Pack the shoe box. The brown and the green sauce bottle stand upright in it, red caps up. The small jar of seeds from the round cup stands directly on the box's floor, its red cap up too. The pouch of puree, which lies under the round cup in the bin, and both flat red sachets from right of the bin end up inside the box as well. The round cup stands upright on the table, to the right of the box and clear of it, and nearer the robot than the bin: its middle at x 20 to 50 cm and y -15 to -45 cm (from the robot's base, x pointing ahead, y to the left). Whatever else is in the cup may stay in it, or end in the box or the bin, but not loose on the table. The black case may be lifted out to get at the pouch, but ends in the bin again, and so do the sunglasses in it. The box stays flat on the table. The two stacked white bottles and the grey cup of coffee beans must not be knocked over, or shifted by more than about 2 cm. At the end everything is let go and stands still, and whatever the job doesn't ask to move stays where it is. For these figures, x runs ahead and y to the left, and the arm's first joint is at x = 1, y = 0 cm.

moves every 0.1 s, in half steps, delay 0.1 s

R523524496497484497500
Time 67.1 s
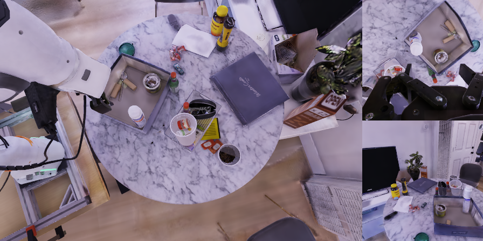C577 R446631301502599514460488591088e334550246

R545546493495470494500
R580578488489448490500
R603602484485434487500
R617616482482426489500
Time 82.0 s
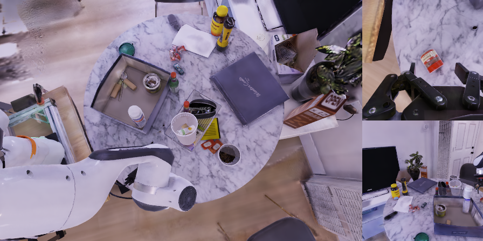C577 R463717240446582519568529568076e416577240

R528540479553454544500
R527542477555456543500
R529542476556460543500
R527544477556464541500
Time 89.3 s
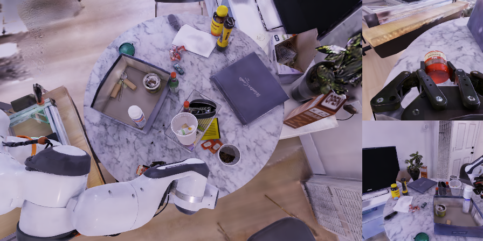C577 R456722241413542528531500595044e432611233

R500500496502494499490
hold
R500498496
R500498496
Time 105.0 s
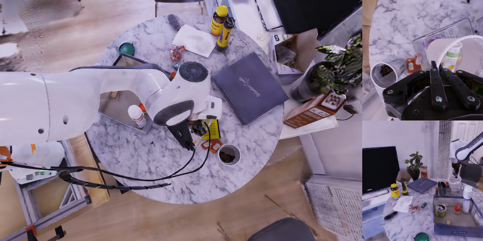C577 R512686281505597477442522578004e409566262

R499516494
R502512499
R505506506
R505502511
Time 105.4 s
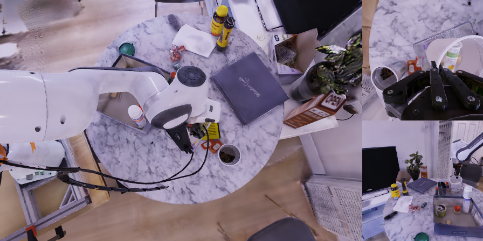C577 R511688279505597477442521579004e408565264

R505502511
R507502506
R507502501
R508502499
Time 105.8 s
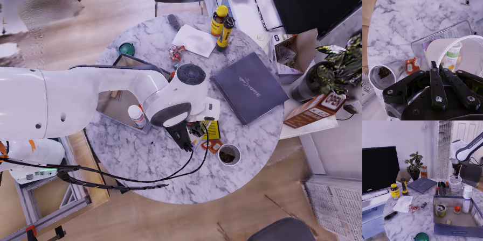C577 R511688281505597478442521578004e408566264

R508502499
R506502499
R504502500
hold
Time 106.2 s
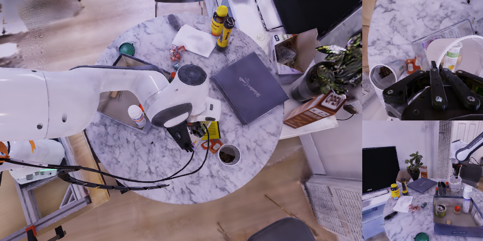C577 R512688280505597478442521579004e409566264

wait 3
R497498499
R497498499
R497498499
R497498499
R497498499
R494466505
R492436510
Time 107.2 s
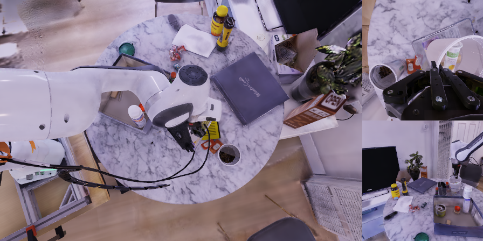C577 R512688280505597478442521579004e408565264

R484386514502492504496
R478346514503482507496
R458348464507458516496
R439366413513438523496
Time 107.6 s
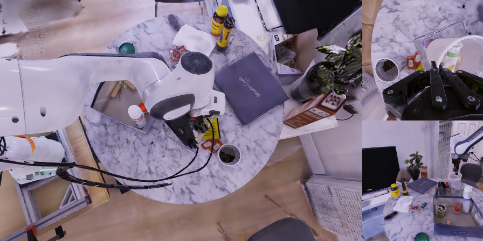C577 R511671283503598479434517573004e403561263

R421430373517422528496
R408488355520414530496
R399560374521412528496
R398610401522414525496
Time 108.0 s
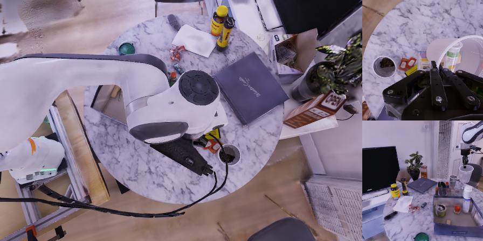C577 R502663262493599488408499540004e395556258

R408642427522418521496
R419656442524422515496
R447664465519444509496
R469668479514464502496
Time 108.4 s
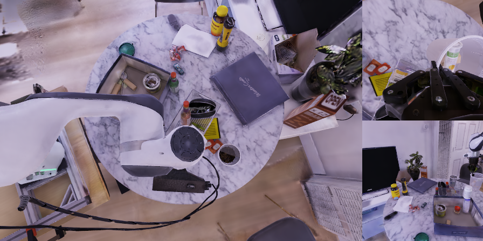C577 R489684251484599495401484500004e397558253

R489642494508482499496
R497616497503488497496
R502580495500494496496
R505556491498496495496
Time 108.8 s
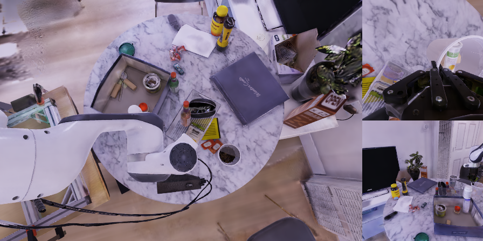C577 R487704252483598499402483491004e405563250

R504530489498498495496
R506514489498498495496
R507504490498500495496
R507502490498500495496
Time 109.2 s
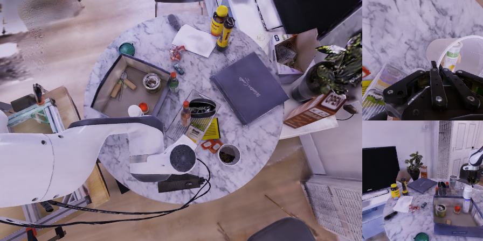C577 R487707252483598499402483491004e407565249

R507502490498500495496
R505502491498500495496
R502502490
R499504494
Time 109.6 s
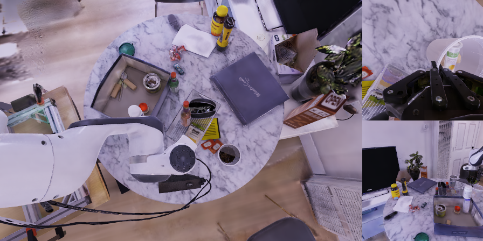C577 R488707251484599498402484491004e407565249

R495504498
R494504501
R494502501
R494502501
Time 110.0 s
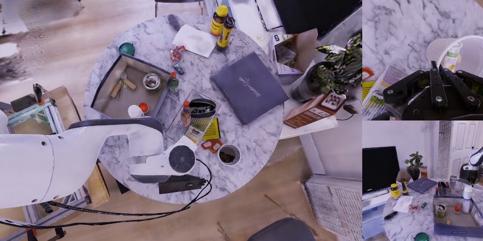C577 R488708251485599498402485490004e407565248

R494502501
R494502501
R494502501
R494502501
R494502501
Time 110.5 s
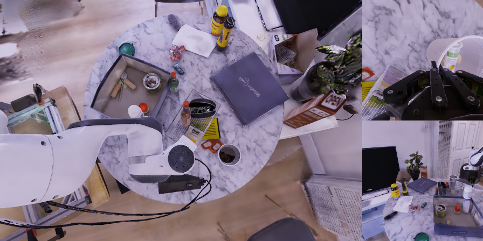C577 R488708251486599498402485491004e407565249

R496502500
R496502502
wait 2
R498502501501500502524
R498502501501500502524
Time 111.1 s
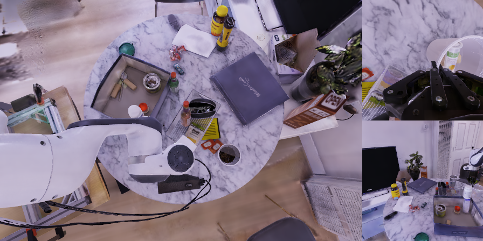C577 R487708251485599498402485491006e407565249

R498502501501500502522
R507496501500500500513
R513492501
R513492501
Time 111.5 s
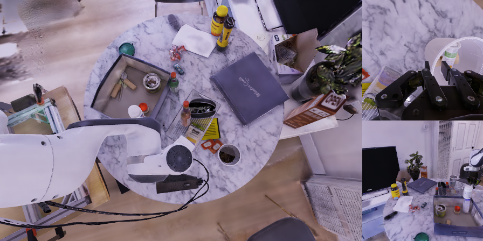C577 R486709251484599498402484491028e407565249

R513492501
R512494501
R507496501
hold
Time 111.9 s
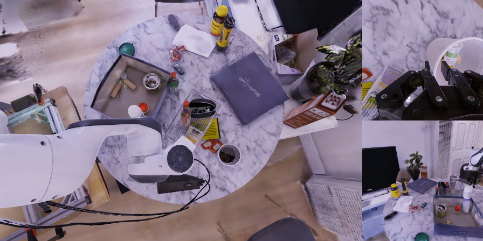C577 R487708250485599498402485491028e407565249

hold
hold
R503472501
R507442501
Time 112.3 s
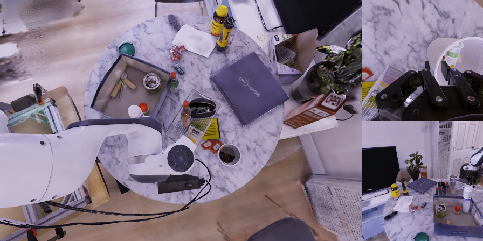C577 R488707251485599498402485491028e406564249

R517404519497504499500
R523374536496510495500
R528392586492520493500
R529422627487530491500
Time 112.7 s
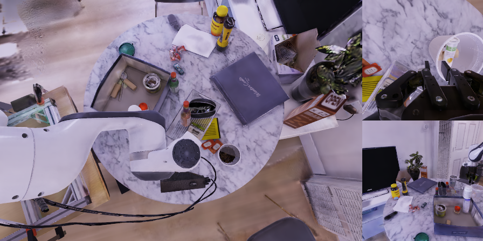C577 R493692257487599495401487497028e403562253

R528454659486534489500
R530472669483536488500
R536476662482536489509
R543476654483538486509
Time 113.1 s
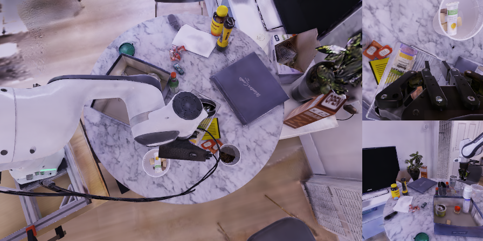C577 R497686280492599490401493514030e402561260

R549476651483538486519
R553478652484540485511
R550484635485536487517
R547490619487532486508
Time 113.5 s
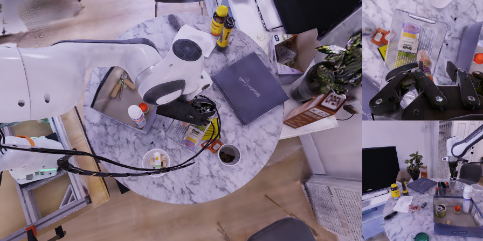C577 R502681305497599484406503533049e406564268

R537500571491520491506
R528506533494512496500
R521508504495506498500
R516506493
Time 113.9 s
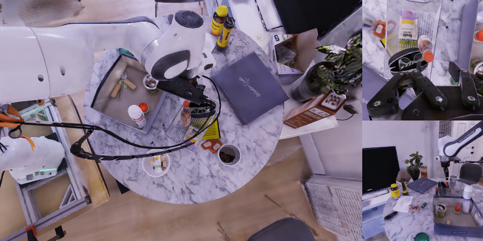C577 R505680314499598481409507541055e409568273

R511506495
R506504499
R503504501
hold
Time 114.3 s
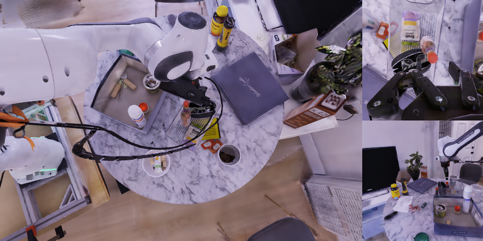C577 R507681314499598480409508541055e410569273

hold
hold
hold
hold
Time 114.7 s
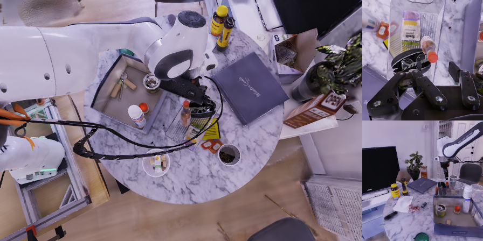C577 R507681314500598479409508541055e410569274

hold
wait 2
R498530496496498500500
R496558491490498498500
R496584486493500499500
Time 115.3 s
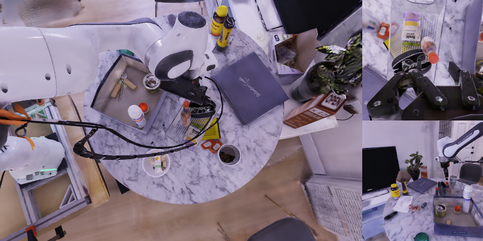C577 R507683313500597477409509541055e411570274

R497600484
R501586487
R501568487
R499538494
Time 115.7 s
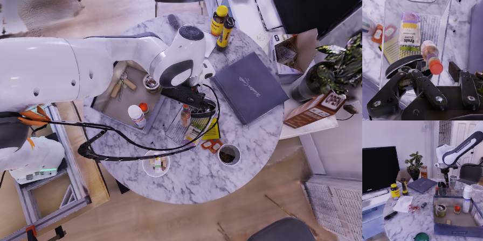C577 R507696310498597474409509541055e415574275

R498516501
R497504503503498497460
R497500503502498495460
R497500503503498497460
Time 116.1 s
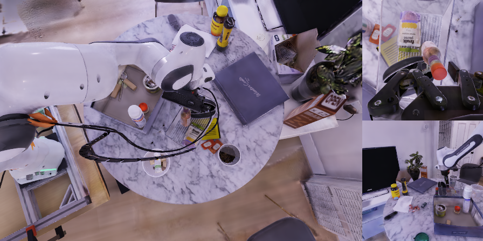C577 R507698309498597474409509541043e416576275

R497500503503500497460
R496500502503500497467
R496500500503500497475
R496500500501500497475
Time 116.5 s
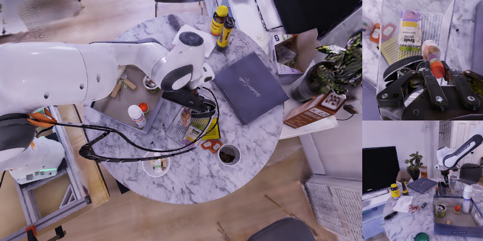C577 R507699310500597475409510540025e416575275

R496500500502500499475
hold
hold
hold
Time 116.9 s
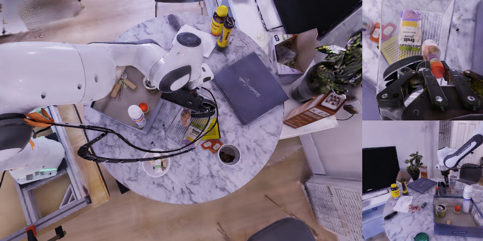C577 R507699310501597475409511540025e415575275

hold
R499488487504500500490
R499476474507500501490
R499464463518500501490
R500454456528498503490
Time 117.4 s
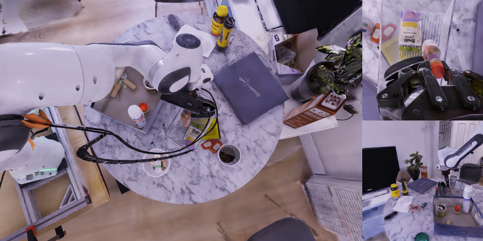C577 R507698308501598478410510542025e414573273

R498446457532496503490
R496444458532496503490
R492448468528494503490
R491456480525494502490
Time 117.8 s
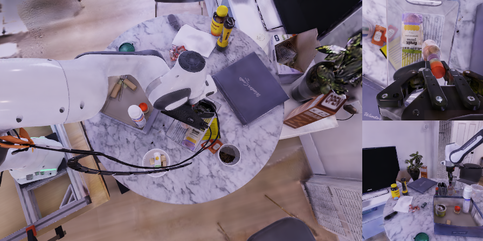C577 R508693300500600493410503544025e411569266

R492466493518494501490
R495476502511494500490
R497480508506494499490
R498484510504494500490
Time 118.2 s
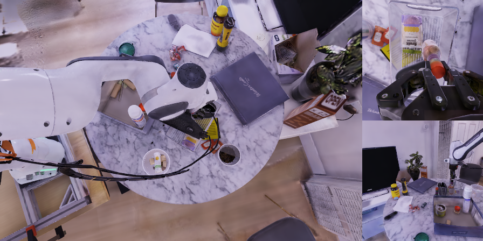C577 R507691298500600498410501544025e409566263

R500482509504494500490
R501482506504494500490
R502484504
R500488500
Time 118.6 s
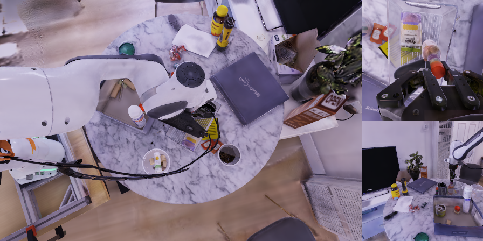C577 R507689300501600500409501542025e409566263

R499494498
hold
hold
hold
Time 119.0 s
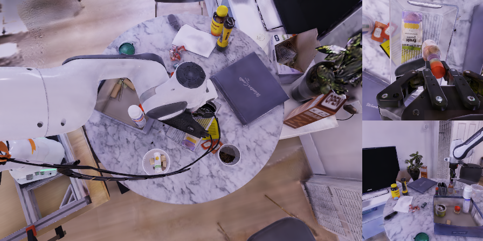C577 R507688299501600500409501541025e408565263

hold
hold
hold
hold
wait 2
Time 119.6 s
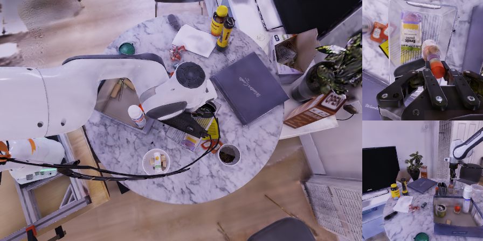C577 R506689299500600500409500541025e407565263

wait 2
R503468501
R503434501
R503382501500502500490
R504342500
R501318502499504498490
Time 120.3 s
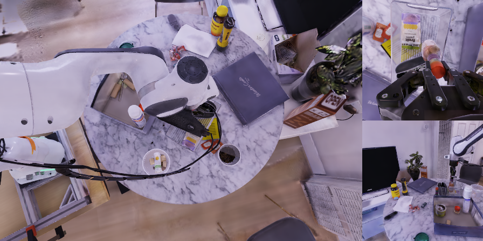C577 R506676300499600500409499542025e403562263

R496312502499506498490
R460342523499508498490
R427374542502512499490
R391440565500514500490
